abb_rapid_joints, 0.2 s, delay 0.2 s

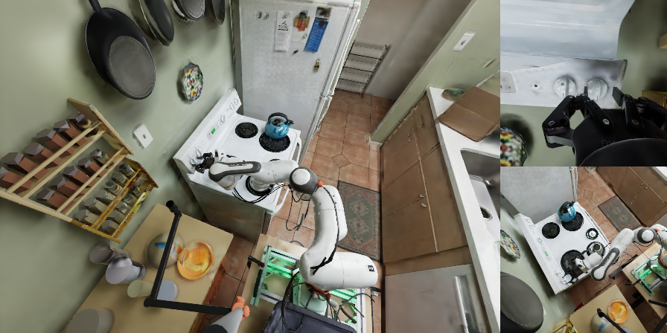R joints 15 79 69 -93 5 197 -84, 370 785 184, 5 94 -34, -100 3 -6, 56. Camera -166 261 1093, 55 18 -82, 31 -95 0
MoveAbsJ [15.5,79.1,69.3,-92.6,4.7,196.6,-83.6], vmax, fine, tool0;
g_MoveTo 56.3;

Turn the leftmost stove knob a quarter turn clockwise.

MoveAbsJ [15.6,79.4,69.3,-92.5,4.6,197.6,-84.1], vmax, fine, tool0;
g_MoveTo 56.2;
